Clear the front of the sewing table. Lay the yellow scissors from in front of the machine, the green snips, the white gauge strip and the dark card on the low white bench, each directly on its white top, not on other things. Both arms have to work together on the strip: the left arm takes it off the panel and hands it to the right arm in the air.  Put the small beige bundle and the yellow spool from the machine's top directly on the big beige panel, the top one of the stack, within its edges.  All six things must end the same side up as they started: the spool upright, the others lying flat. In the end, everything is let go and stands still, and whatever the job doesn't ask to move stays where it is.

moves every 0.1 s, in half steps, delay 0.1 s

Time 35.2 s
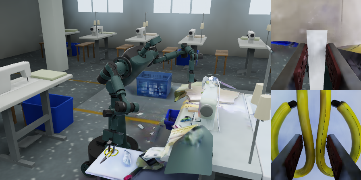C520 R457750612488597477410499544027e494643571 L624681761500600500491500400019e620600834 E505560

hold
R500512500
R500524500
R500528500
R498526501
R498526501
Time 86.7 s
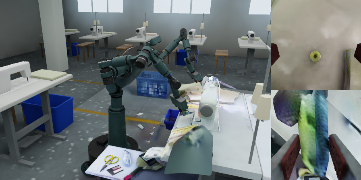C520 R586687637535592515539500408031e515568599 L652678782554582520534500406085e612563815 E505560

R488504499498492501490e497502493
R457516498495472503490e489504476
R423524500490450502490e480506461
R404524502489436501490e471506452
R402520508490434498490e469506453
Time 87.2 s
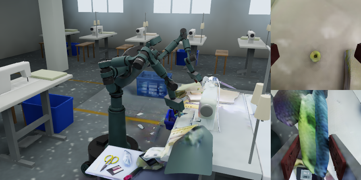C520 R574690637530594518563495423031e512569594 L652678782554582520534500406085e612563815 E505560

R415512513495444498490e473506460
R448504511499464498490e480504472
R480502505499488498490e492502488
hold
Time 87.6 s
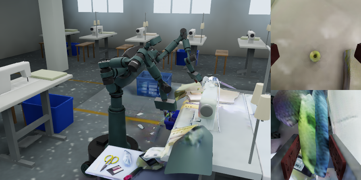C520 R559692639524594524586491449031e507570586 L652678782554582520534500406085e612563815 E505560

hold
hold
hold
R490510498499494503490e502508495
R468536497494480505490e510524493
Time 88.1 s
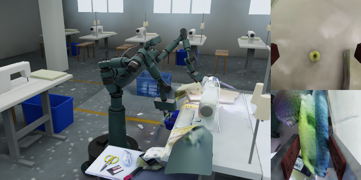C520 R559692639524594524586491450031e508571586 L652678782554582520534500406085e612563815 E505560

R437570496489462510490e522540496
R407596495486442513490e532558498
R380612494485426516490e537574498
R356618494489414518490e538590500
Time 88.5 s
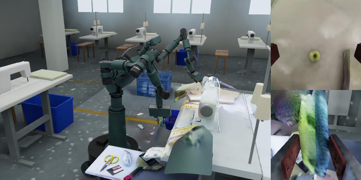C520 R543709638509597522599495484031e512581585 L652678782554582520534500406085e612563815 E505560

R342616496493404519490e535600504
R335610497498398519490e533606509
R336598499505398520490e526610512
R343582500510402517490e516604515
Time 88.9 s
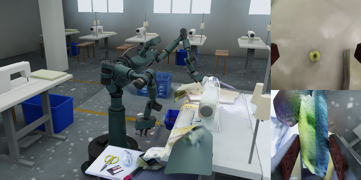C520 R510733636482597514583507555031e519602586 L652678782554582520534500406085e612563815 E505560

R356566503516408515490e510598517
R377552506519418513490e504586518
R398540508518432509490e501574517
R426528508514450507490e498556514
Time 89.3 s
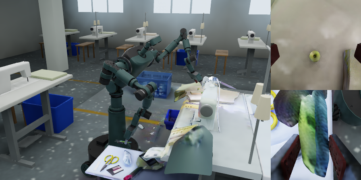C520 R478747637465593506524503597031e521622590 L652678782554582520534500406085e612563815 E505560

R458514504509472505490e497530508
R483506501503490501490e499512503
hold
hold
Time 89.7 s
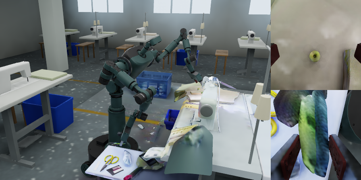C520 R473749638462592505511499599031e521628591 L652678782554582520534500406085e612563815 E505560

hold
hold
R500512500
R500524500
R500528500
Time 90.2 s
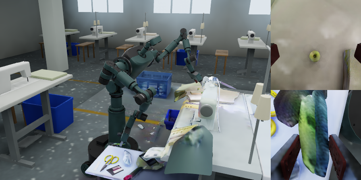C520 R473752637462593504511500599031e521630591 L652678782554582520534500406085e612563815 E505560

R500526500
R500524500
R500526500
R498524501
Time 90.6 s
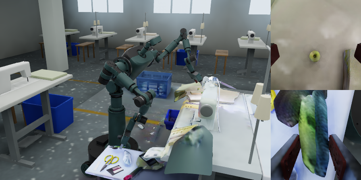C520 R473757637462592504511500599031e520634592 L652678782554582520534500406085e612563815 E505560

R499522503
R501524502
R500520500
R500514500
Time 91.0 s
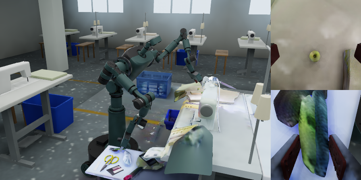C520 R472762637462592504511500599031e519638593 L652678782554582520534500406085e612563815 E505560

R500506500500500500515
R498502501500500500515
R500500500500500500507
hold
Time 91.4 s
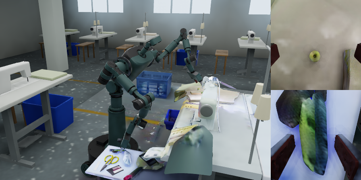C520 R472763637462592504511500599045e519639593 L652678782554582520534500406085e612563815 E505560

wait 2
R500488500
R500476500
R500474500
R500472500
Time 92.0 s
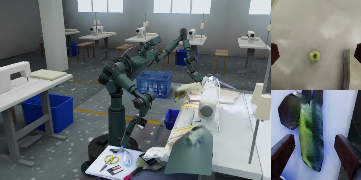C520 R472760638462592505511499599045e520637593 L652678782554582520534500406085e612563815 E505560

R500472500
R502484499
R500482500500500500540
R500474500500500500540
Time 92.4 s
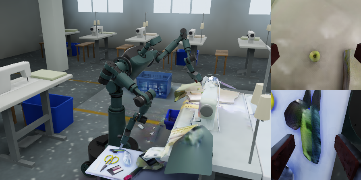C520 R472754639462592505511499599060e521632592 L652678782554582520534500406085e612563815 E505560

R501472497500500500526
R499474498500500500508
R500486500
hold
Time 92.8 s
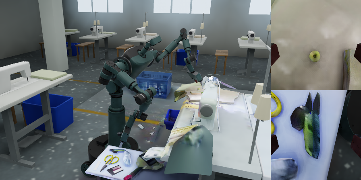C520 R472750639462592505511499599085e521629592 L652678782554582520534500406085e612563815 E505560

hold
hold
hold
hold
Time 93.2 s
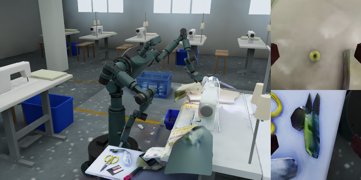C520 R472749639462592505510499599085e521628591 L652678782554582520534500406085e612563815 E505560

hold
hold
hold
hold
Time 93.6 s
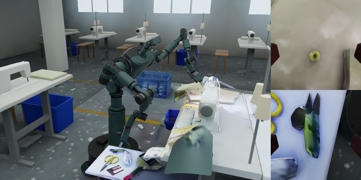C520 R472749639462592505510499599085e521628591 L652678782554582520534500406085e612563815 E505560

hold
hold
hold
hold
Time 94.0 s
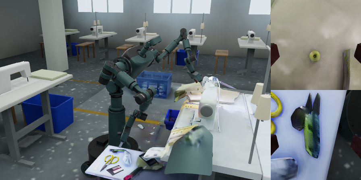C520 R472749639462592505510499599085e521628591 L652678782554582520534500406085e612563815 E505560

done
